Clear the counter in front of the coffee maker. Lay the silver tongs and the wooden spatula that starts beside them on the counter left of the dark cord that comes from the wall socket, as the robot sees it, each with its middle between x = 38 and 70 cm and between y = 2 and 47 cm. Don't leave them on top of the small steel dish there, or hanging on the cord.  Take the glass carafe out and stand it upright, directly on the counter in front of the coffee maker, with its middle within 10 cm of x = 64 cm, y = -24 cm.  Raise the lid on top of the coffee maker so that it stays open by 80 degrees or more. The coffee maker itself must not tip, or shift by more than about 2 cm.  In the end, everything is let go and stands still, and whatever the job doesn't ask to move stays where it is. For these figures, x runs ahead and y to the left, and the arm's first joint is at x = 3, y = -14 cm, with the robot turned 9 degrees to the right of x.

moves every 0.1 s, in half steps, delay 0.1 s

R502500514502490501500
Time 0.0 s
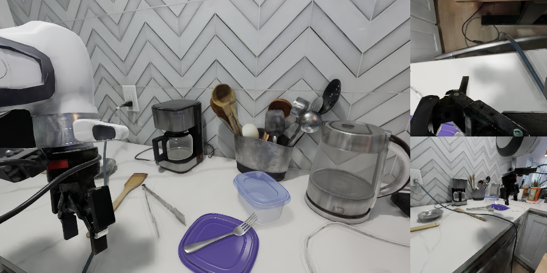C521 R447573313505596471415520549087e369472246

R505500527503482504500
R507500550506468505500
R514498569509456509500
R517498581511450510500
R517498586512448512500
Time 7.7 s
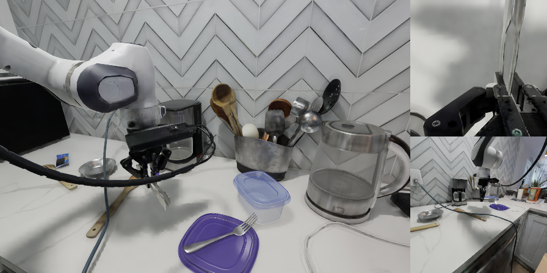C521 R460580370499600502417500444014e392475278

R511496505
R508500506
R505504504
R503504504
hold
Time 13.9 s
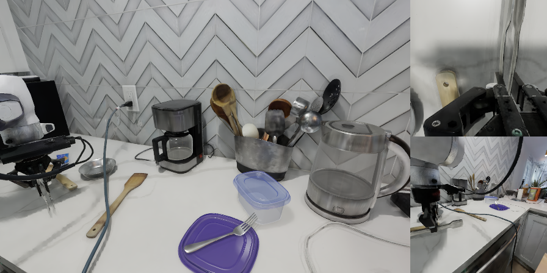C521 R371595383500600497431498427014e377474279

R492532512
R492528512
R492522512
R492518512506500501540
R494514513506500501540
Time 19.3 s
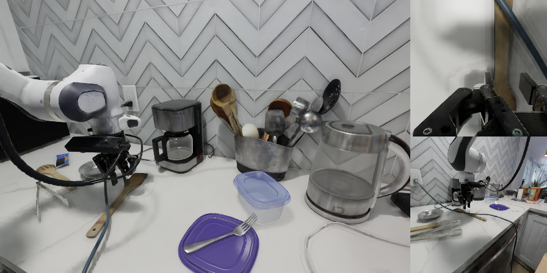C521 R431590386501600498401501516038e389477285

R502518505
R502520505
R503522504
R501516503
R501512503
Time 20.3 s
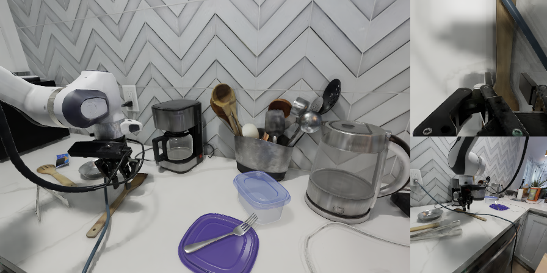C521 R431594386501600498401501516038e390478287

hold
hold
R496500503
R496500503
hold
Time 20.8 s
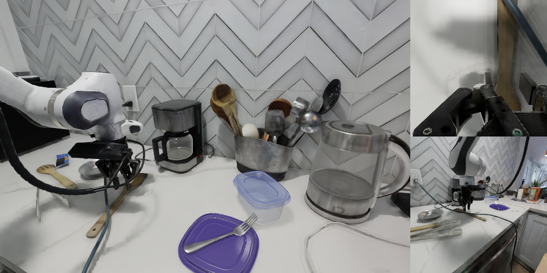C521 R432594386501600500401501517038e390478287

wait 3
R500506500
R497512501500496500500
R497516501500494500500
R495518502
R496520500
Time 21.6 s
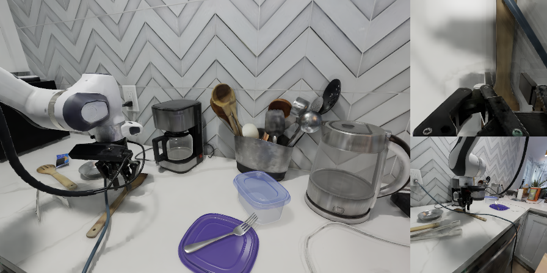C521 R431596387500600500401500516038e390478287

R497516501
R498516499
R500514500
R500514500
R500514500
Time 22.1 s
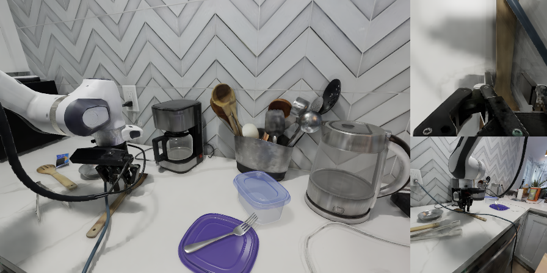C521 R431599387500600500401500515038e391479289

R500514500
R498514499
R498514499
R498514499
R501514498
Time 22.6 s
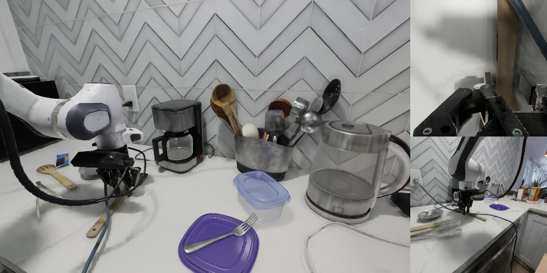C521 R431601387500600500401500515038e391479290

R500500500
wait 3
R500498500
R500496500
R500496500500500500462
R500496500500500500462
R501498498500500500465
R501498498500500500476
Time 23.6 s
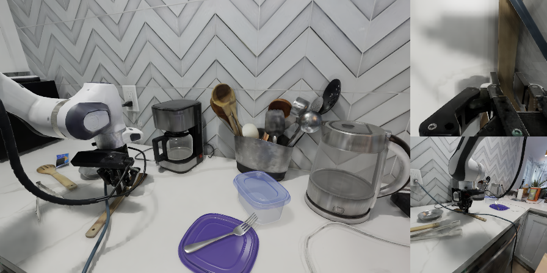C521 R430601387500600500401500515024e391479290

R501498498500500500477
R501498498500500500477
R501498498500500500477
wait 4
R501494498
R501490498
R501490498
R501490498
R499490497
R498492499
R498492499
R499494497
R497498496
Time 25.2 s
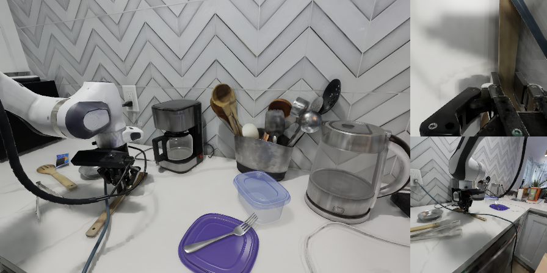C521 R431600388500600501401500514023e391479289

R497500496
R497500496
R497500496
R497500496
hold
hold
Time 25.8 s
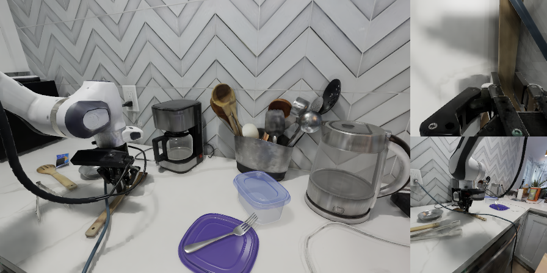C521 R431600387500600500401500515023e391479289

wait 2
R502500496500492500490
R505500494500484500490
R508500488500476500490
R510500483500470500490
R512500479500466500490
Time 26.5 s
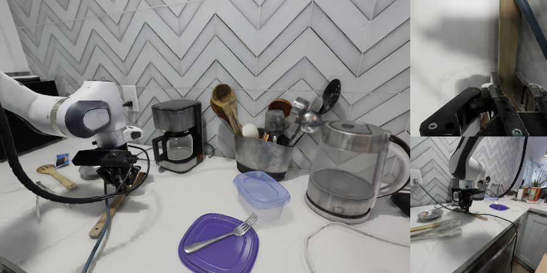C521 R431600387500600500400500508023e391479289

R513498477500464500490
R515496478500462500490
R513494477500462500490
R512488479500462500490
R510482478500462500490
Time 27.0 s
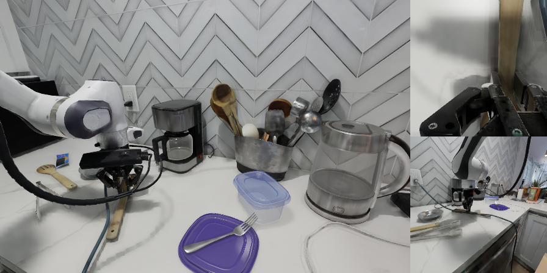C521 R434599383500600500402500482023e391478287

R509454482500462500490
R507428486500464500490
R483400490500464500490
R459382494502466501490
R433410497503472499490
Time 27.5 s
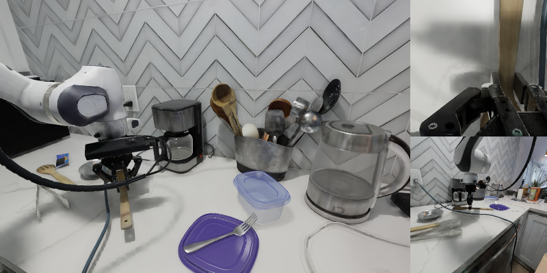C521 R434589380500600499409499459023e388476281

R416446496503478499490
R406480493501482498490
R425502491500488500490
R426508489500490500490
R425508491501492498490
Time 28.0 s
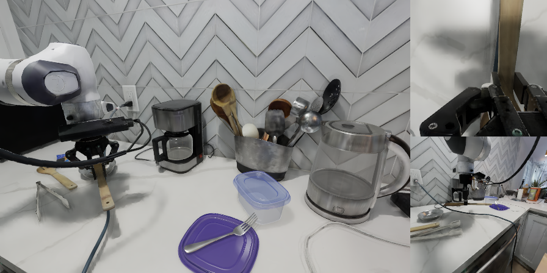C521 R420579380500600499415499447023e383473273

R414504490501490498490
R427502494502494496490
R426500494504494497490
R421500494504494497490
R412502494504494497490
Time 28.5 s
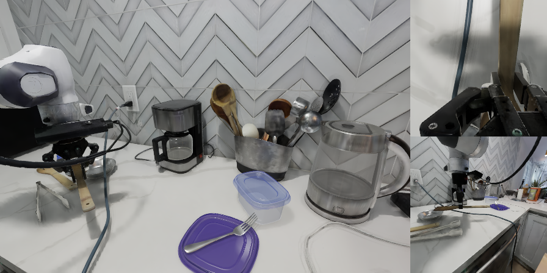C521 R406579378499600498420498441023e379472270

R429502495
R427502496504496497490
R424500497505496498490
R413502497505494498490
R429500500505496498490
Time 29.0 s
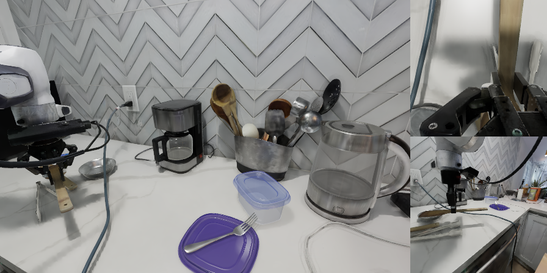C521 R389579376499600497424498435023e376471266

R428500499505496498490
R423502499505494498490
R412502498505494498490
R428502502505496498490
R427510501505496498490
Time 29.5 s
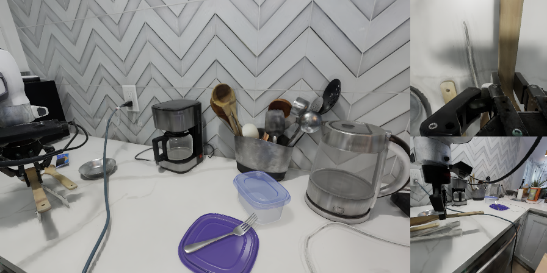C521 R376579374499600497429497430023e374471264

R426518503505496498490
R415526502505494498490
R432524508507496499490
R441544512507498499490
R453560515507500499490
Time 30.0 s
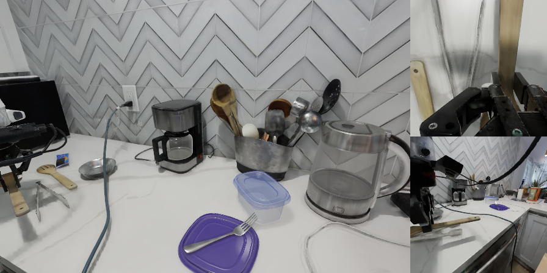C521 R361581371500600496433497425023e372471263

R459570516507500499490
R467560518507502499490
R479554521505502498490
R487548523505502498490
R492546523507502499490
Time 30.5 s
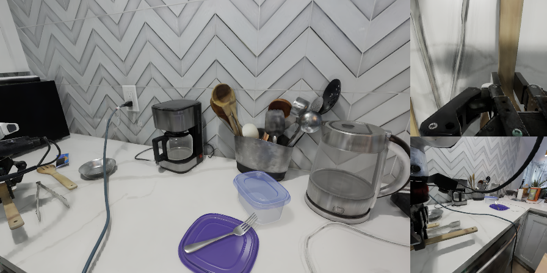C521 R354590370499600496435497424023e372472266

R492544523508502497490
R492538521506502496490
R492528521506502496490
R492526523508502497490
R493526523508502497490
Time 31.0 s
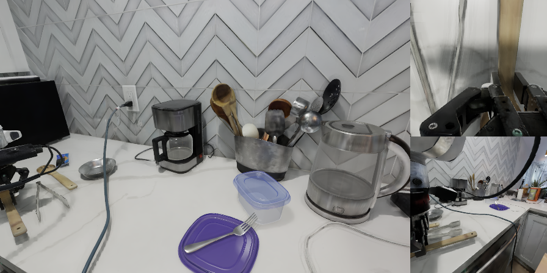C521 R354596370499600496435496424023e372472270

R494530522508504497490
R495530520506504496490
R495526520506502496490
R492520521508502497490
R492514521508502497522
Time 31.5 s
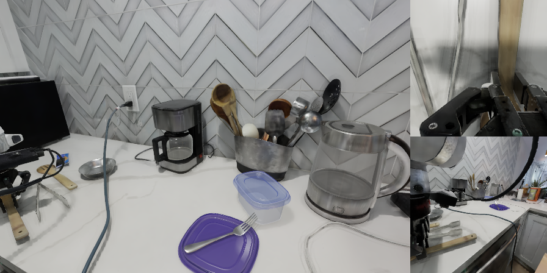C521 R354598371499600496435497424023e373472272

R492512521508502497522
R493512519508502497522
R495512520508502497513
R495510515
R496508509
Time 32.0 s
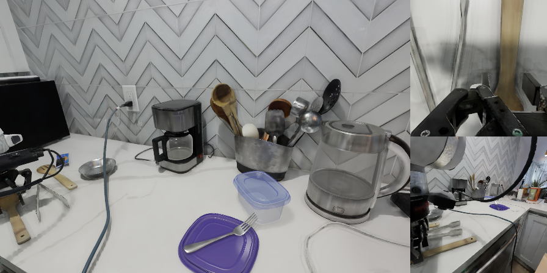C521 R354599372500600499435499424044e373473272

R499506506
R501502503
hold
hold
hold
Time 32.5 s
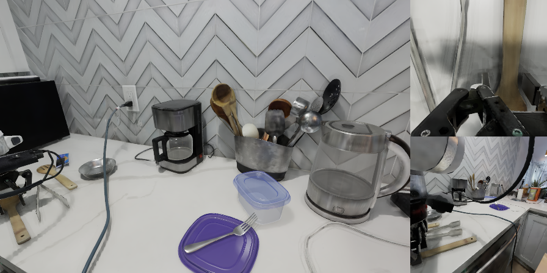C521 R353600373500600500434500425044e373473274

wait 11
R500468500
R500438500
R516398503502508501500
R531368504504514502500
R560372513510526502500
R582386519514536504500
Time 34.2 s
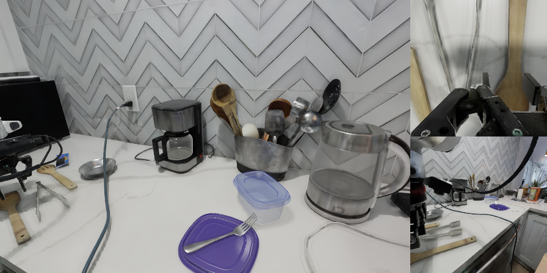C521 R355590376501600503432503427044e372472268

R590424520515542505500
R587454521515544505500
R561478516511536505500
R559488521513536506500
R562490527517538506500
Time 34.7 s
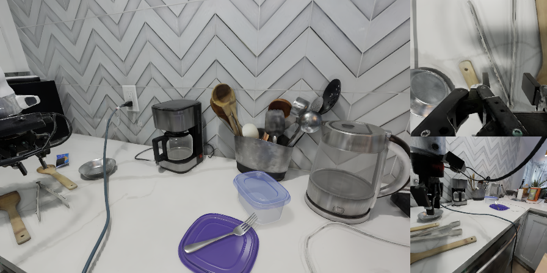C521 R373573382503599514416511447044e371471259

R553494523515532505500
R560492522516536503500
R566492525519540502500
R555494519515532501500
R563494521517534501505
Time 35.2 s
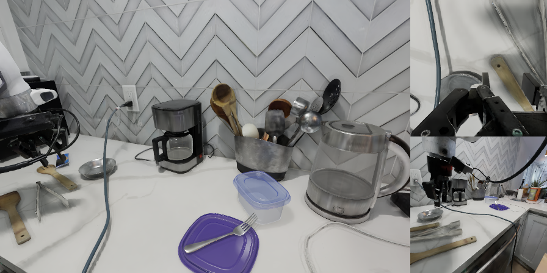C521 R385570388506597524406513469044e372471259

R569492524517538501505
R558496518515532501500
R563496521515534501500
R568496525517538501500
R556500522515530501500
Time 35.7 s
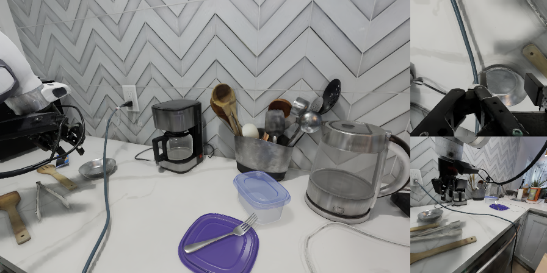C521 R398566393512594532402515492049e372471260

R561500526517532501500
R567500532519536502500
R553504527514530502500
R561504531514532502500
R564500537516536503500
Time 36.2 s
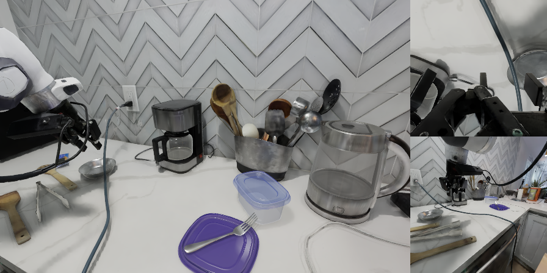C521 R410563396520590540402515514049e373471262

R554500536514530502500
R560498542516532503500
R567496545518536504500
R558498541515530505500
R564498543515532505500
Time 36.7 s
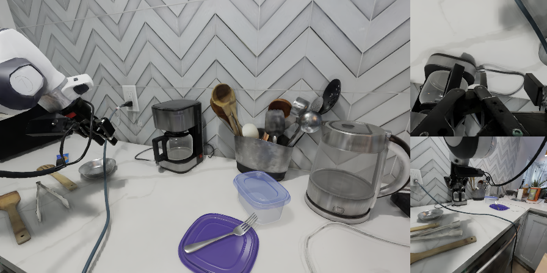C521 R423561401529585544408513537049e375471266

R570496549518536504500
R561498544516530503500
R560500546515528505500
R555502544515526505500
R551500542514524504500
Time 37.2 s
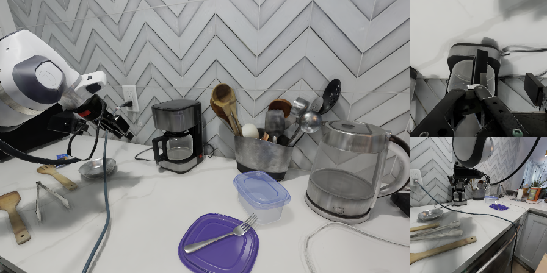C521 R435558406538581545417508556049e379472271

R537504535509518504500
R529506532508514506505
R527506528506512505505
R526506525505512503500
R525508523505510503500
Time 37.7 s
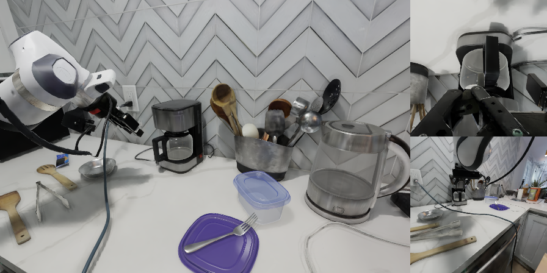C521 R442556410542578546424503565054e382473274

R522510519503510504500
R520510518503510504500
R520510518503508504500
R521510517501508503500
R517512515501506503500
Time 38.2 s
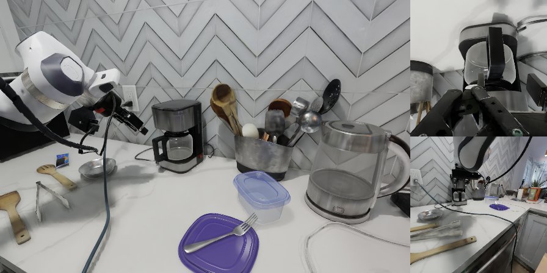C521 R445555412544577546428500569054e384474276

R512512512
R509514509
R507514508
R506514507
R506514507
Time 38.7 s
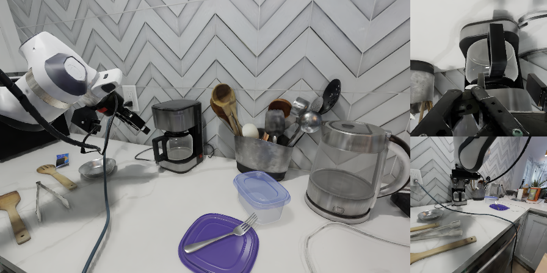C521 R447555413545576547429499570054e385474277

R504512506
R505508504
R504504502
hold
hold
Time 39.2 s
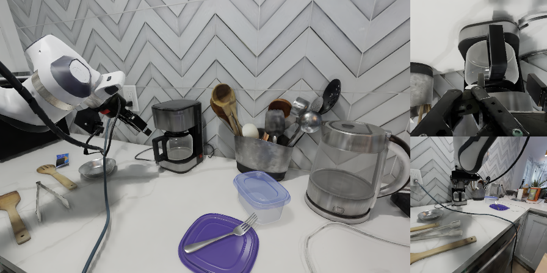C521 R447557414544577546429499570054e387475278

R497498496
R497498496
R497498496
R497498496
R496498498
R496498498
R496498498
R496498498
R497498496
R497498496
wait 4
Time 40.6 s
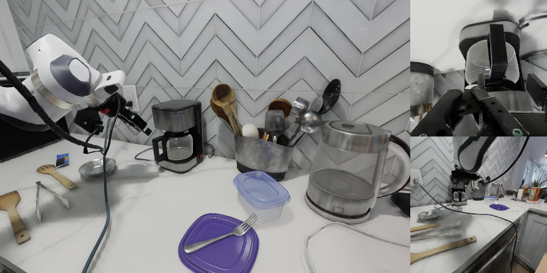C521 R447557414545577546429499571054e387475278

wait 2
R511520510500502500500
R523536522
R532552535500504500500
R540560546
R541556553
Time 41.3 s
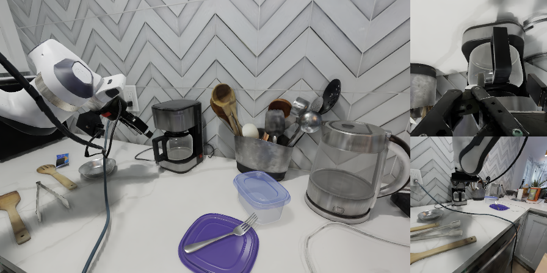C521 R449560414546577544430501572054e388475280

R532540548
R526532548
R522526543
R521526541
R520524536
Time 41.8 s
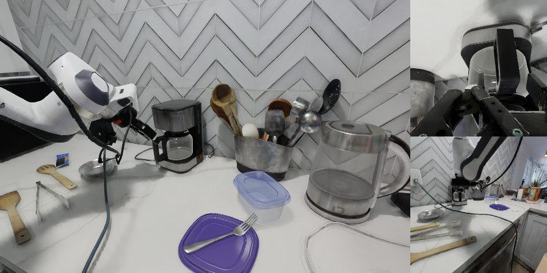C521 R453567418546577543431501572054e394478286

R519524535
R518522533
R515522534
R516522532
R514518531
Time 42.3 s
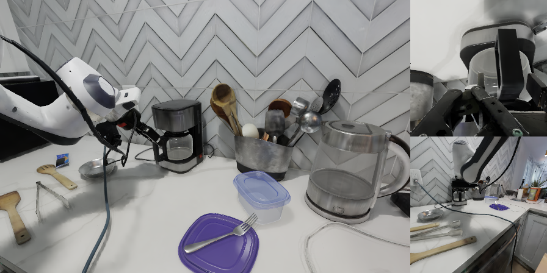C521 R455570420547577543431501573054e397480288

R511514527
R510512527
R509508524
R507508523
R507508523
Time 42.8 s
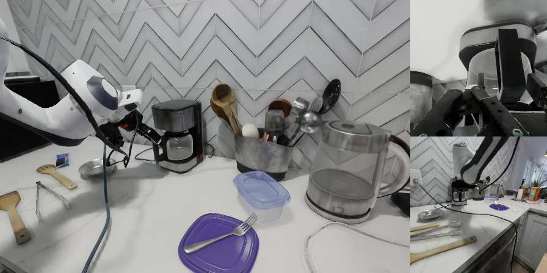C521 R456571420547578543431501573054e398481289

R506508520
R503506517
R502504510
R500500504
hold
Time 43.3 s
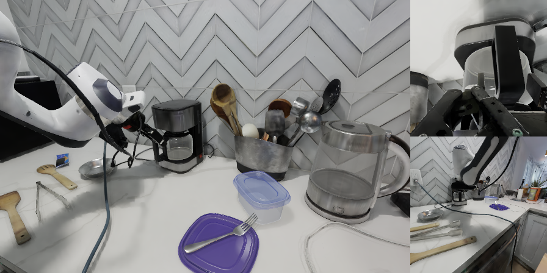C521 R457572423546577544431500572054e399482291

R498496499
R499496497
R499498497
R500498496
R500498496
R500498496
R500498496
R500498496
R500498496
R500498496
R500498496
R498498495
R498500495
R498500495
R498502495
R498502495
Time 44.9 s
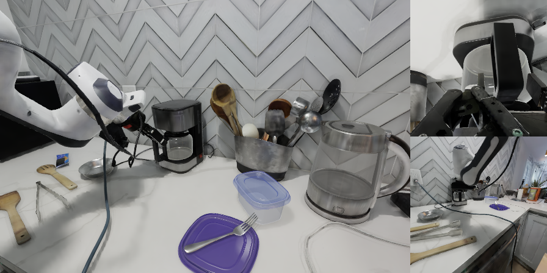C521 R457572424546577545430499572054e399482291

R497502496
hold
hold
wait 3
R502500501500502500460
R500500500500502500460
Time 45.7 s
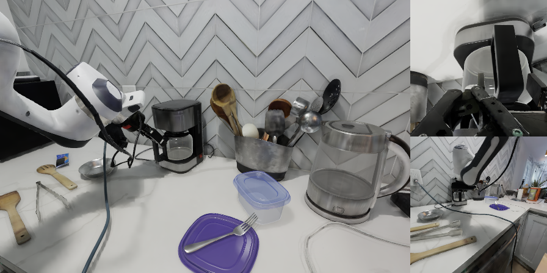C521 R457572423546577545431500572052e399482291

R500500500500502500460
R502500501498500499460
R502500501498500499470
R502500501498500499474
R502500501498500499474
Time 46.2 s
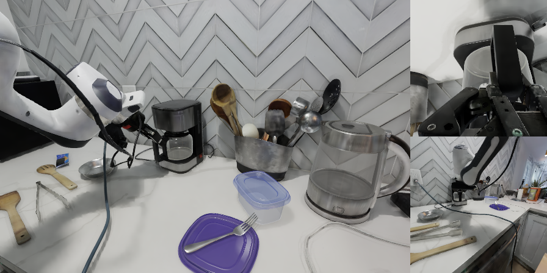C521 R457572423546577545431499572027e399482291

R502500501498500499474
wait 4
R501492498
R499486497
R491484482
R480484466
R472484447
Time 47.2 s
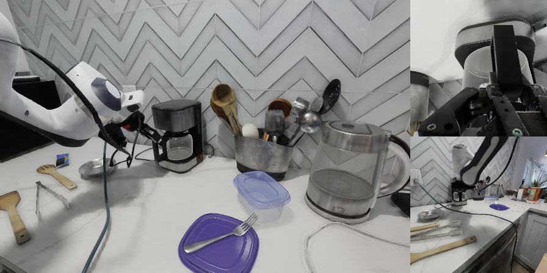C521 R457572423546577543431500573027e398482290

R464484430502496501490
R468484409504492502490
R475486398505486503490
R484486408505486503490
R490484404506484501490
